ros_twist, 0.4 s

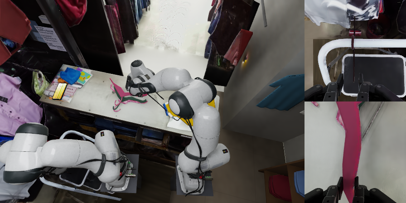R 509 119 95, 0 0 -100, 100 -4 0, 24. L -17 747 -55, 8 27 -96, 96 -27 1, 32. Camera -171 -3 1184, 50 3 -87, 3 -100 -1

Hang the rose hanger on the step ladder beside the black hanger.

right_twist: {linear: {x: -0.020, y: 0.012, z: 0.035}, angular: {x: 0.09, y: 0.02, z: -0.30}}
right_gripper: {position: 0.000}
left_twist: {linear: {x: 0.099, y: -0.011, z: 0.046}, angular: {x: -0.16, y: -0.02, z: -0.18}}
left_gripper: {position: 0.084}
